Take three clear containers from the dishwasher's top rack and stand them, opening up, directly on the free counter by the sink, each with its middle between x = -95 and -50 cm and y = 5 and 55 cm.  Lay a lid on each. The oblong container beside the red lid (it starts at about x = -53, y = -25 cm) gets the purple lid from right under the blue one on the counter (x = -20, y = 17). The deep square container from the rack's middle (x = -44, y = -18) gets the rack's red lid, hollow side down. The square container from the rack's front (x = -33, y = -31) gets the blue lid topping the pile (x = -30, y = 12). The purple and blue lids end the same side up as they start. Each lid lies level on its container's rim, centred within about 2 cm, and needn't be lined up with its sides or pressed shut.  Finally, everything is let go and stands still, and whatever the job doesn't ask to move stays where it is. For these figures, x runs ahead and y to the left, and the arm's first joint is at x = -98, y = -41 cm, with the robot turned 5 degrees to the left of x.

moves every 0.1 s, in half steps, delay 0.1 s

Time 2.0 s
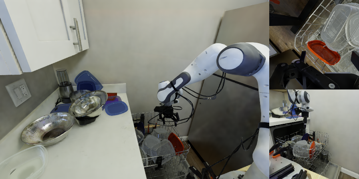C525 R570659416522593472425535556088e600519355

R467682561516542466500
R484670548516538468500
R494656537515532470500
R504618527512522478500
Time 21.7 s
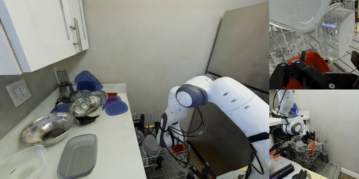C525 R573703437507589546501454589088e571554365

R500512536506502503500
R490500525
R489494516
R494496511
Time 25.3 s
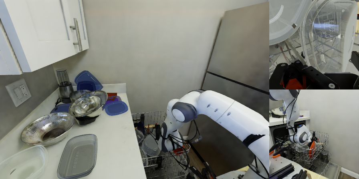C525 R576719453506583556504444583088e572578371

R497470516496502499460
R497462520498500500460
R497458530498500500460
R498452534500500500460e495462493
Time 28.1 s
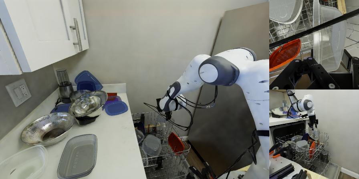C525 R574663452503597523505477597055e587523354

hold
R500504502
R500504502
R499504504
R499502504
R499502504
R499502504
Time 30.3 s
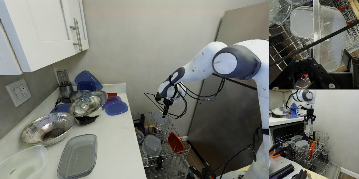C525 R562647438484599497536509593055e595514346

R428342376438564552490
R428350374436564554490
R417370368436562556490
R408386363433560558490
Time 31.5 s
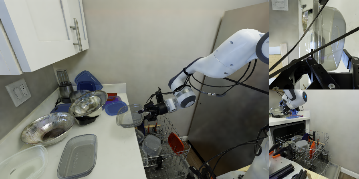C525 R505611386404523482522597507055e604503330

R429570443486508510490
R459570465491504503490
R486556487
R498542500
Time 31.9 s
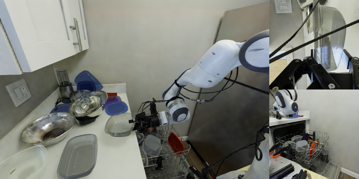C525 R493620376402515487515599500055e595507334

R502526500
R502516498
R505510497
R505510497
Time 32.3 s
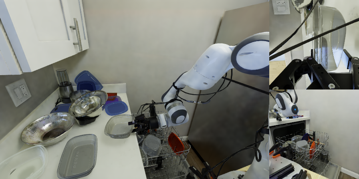C525 R492623377402515487515599499055e593509336

R507510495
R507510495
R507510495
R507508495
R505504495
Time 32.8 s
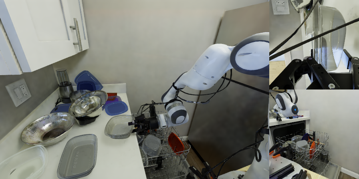C525 R493624376402516487516599499055e592509337

R505500497
R505498497
R503496496
R503498496
R503498496
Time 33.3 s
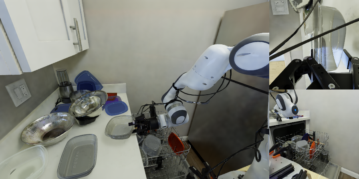C525 R493624376402516487516599499055e592510337

R501498496
R500498498
hold
hold
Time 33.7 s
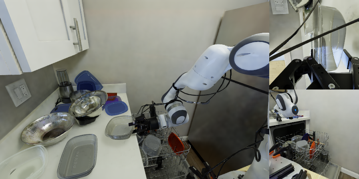C525 R493624376402516486516599498055e592510337

hold
hold
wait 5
R500492498502500500533
R501490496502500500533
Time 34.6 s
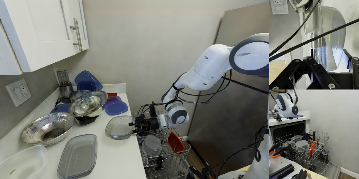C525 R493624376402516486516599498055e592510337

R495486495504498499533
R491484494504498499526
R487486494507498493517
R481488493508500487508
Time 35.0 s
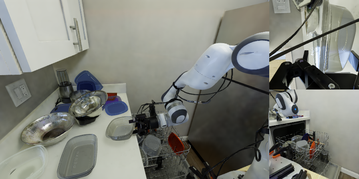C525 R492622376402515486515599499083e593509336

R481506495511500473500
R481518495511500461500
R478528496510500451500
R478532496509500447500
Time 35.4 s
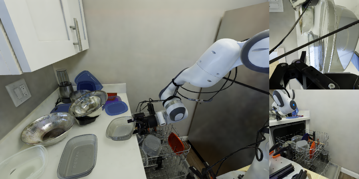C525 R491623375405527486526596503087e595507332

R506526503507500457500
R533520508505502468500
R560516514503502482500
R580514516502502488500
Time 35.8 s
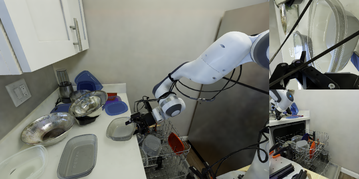C525 R492625375412545486545589507087e597504328

R577510513501502494500
R566504507
R539498499
R519496493
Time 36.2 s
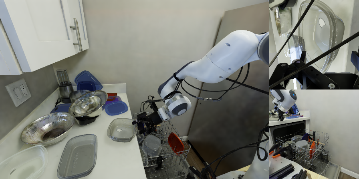C525 R502627378414549488548587507087e600503327

R507496493
R503498494
hold
hold
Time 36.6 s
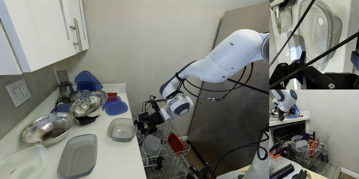C525 R503627377413548488548588507087e602502326

hold
hold
hold
hold
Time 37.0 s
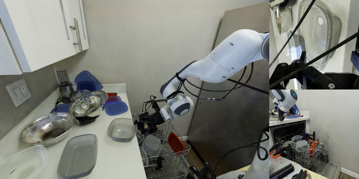C525 R504627377413548487548588506087e602502326

hold
hold
hold
R521494508
R541488511
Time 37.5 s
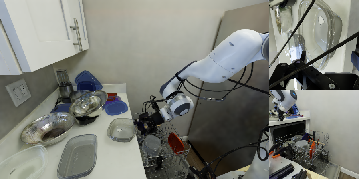C525 R504627377413548487548588507087e602502326

R580486528506494501500
R612484544510490504500
R636502572515484505500
R647520592519478505500
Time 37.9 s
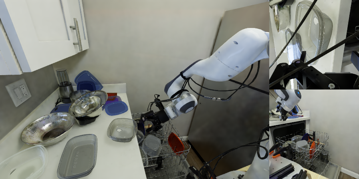C525 R514626381414550485548587512087e606502326

R638552605520474503500
R622578614518472501500
R600610625516470499500
R583634630513468496500
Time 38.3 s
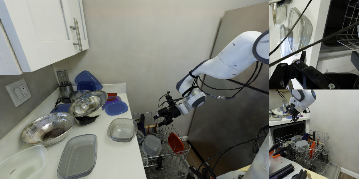C525 R537629395415550481544586527087e608504334

R571656630509466493500
R564670627507464493500
R555682619503462492500
R549690614501462494500
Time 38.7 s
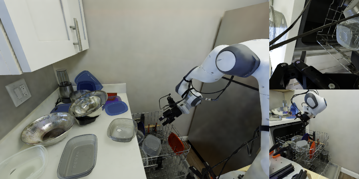C525 R550646411421554472543582539087e601517353

R539698602499462494500
R533704593495460495500
R518696572494464497500
R509686556492470501500
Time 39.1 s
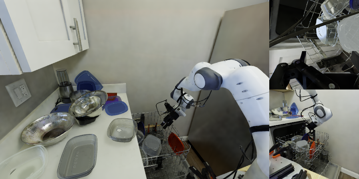C525 R558671424430559460540579546087e596540372

R500650538493480503500
R495616528495488505500
R493572519497494508500
R491538517497498508500
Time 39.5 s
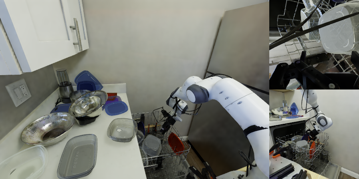C525 R559691428436560452537579549087e596560381

R492516513497500508500
R492508509497500508500
R493508505497500508500
R493510503497500506500
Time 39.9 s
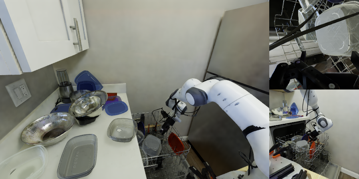C525 R559693430436560451536579549087e596564382

R494512501497502506500
R496510501
R498506500
hold
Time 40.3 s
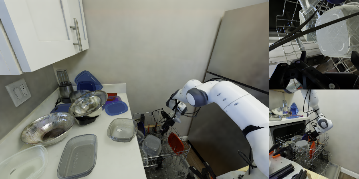C525 R558695430435557451534581548087e598566383

hold
R498496502
hold
hold
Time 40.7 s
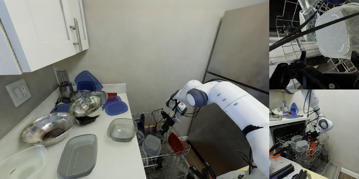C525 R558695430434557451534581548087e598567383

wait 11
R501504496498496498500
R503510496498492498500
R504528501496488497500
R503546507496488497500
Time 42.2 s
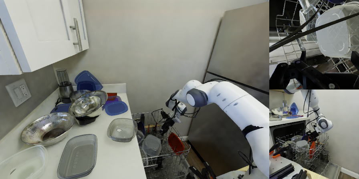C525 R558695429435557449534581548087e598568383

R500568512498490498500
R499588516498494500500
R497596518
R497600520
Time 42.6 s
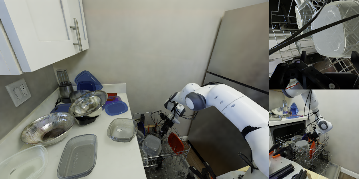C525 R558701429439558446534581549087e598574384

R496590522
R494582523
R494566523
R494554521
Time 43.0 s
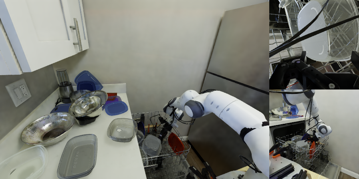C525 R558713430440558446534581548087e600586384

R495540517
R495530515
R496520511
R498514512
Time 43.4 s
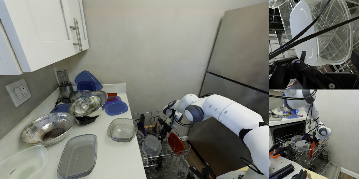C525 R558718431440558446534581549087e601593383

R498510510
R499508508
R499508506
R499510504
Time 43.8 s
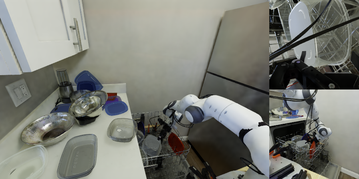C525 R557718432440558446534581549087e602594383

R499510506
R499506506
R499504506
R497500504
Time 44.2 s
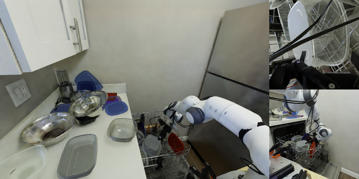C525 R558719432438557446533581548087e603597383

R496498501
R496498499
hold
hold
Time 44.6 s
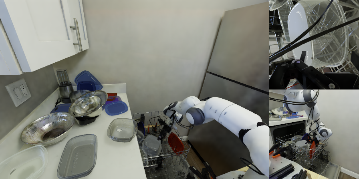C525 R557719433438557446532581548087e604598383

R501500496
R501500496
R501500496
R501500496
R501500496
R501500496
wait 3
R504498501
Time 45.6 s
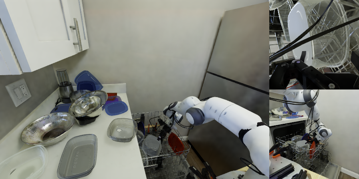C525 R557720432438556445532582548087e604598383

R504496503
R504496503
R502496502
hold
hold
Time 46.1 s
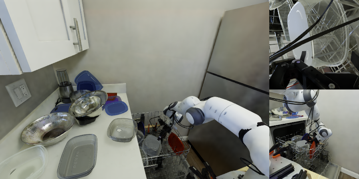C525 R557719432438557445532582548087e604597383

hold
hold
hold
hold
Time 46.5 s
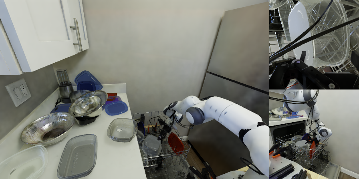C525 R557719432438557445533582548087e603597383

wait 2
R498502500
R496502499
R493502495
R489502492
R486500487
R484500487
R486498489
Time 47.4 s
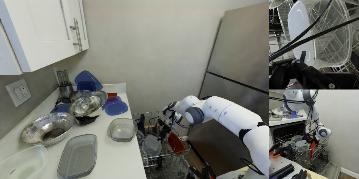C525 R556720431439557445533581548087e602596383

R487496494
R490496498
R492494501
R492492501
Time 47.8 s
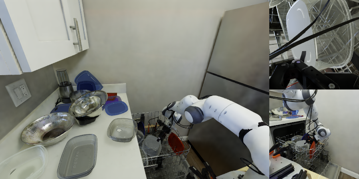C525 R556720430440558445534581548087e601595383

R492488501
R492482499
R492478499
R492472499501502504460
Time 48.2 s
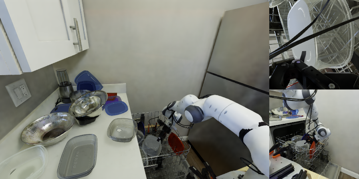C525 R556719429440558445534581548087e601593383

R492470499501502504460
R492468497501502504460
R494466497501500504460
R499462496501500504460e507456505
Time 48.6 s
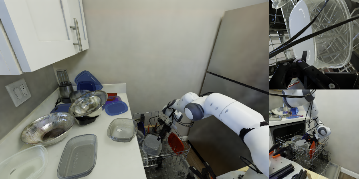C525 R556715430440558445534581548083e600589384

R505458497501500504460e507452505
R505446495
R505434493
R506410489
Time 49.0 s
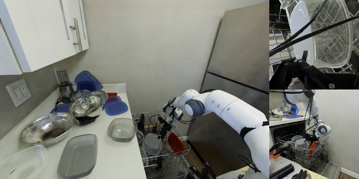C525 R557710430440558446534581549082e600583384

R505390485
R504360478
R503338472
R504332466
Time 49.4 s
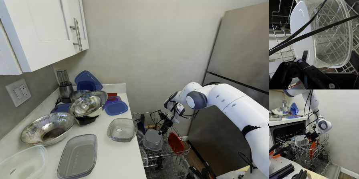C525 R557696430439558446534581549082e599569383

R506334465
R506366465
R507398469
R506438475
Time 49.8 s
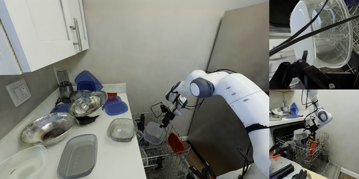C525 R557675427439558447533580550082e599551379

R505468481
R506486489
R505494495
R504494499
